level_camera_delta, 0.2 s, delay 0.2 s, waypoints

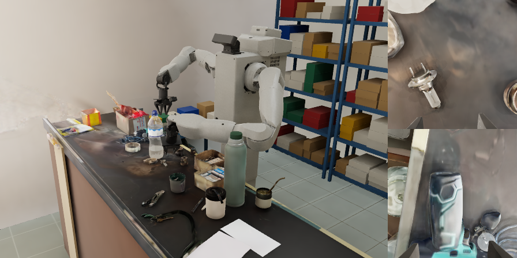R -190 667 2115, 1 97 -24, -68 -17 -72, 49. L -126 757 1721, -12 90 41, 97 1 26, 38. Camera 844, 0 34 94, 100 0 0

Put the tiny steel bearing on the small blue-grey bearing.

R499499500500499500501 L445501500513474505501
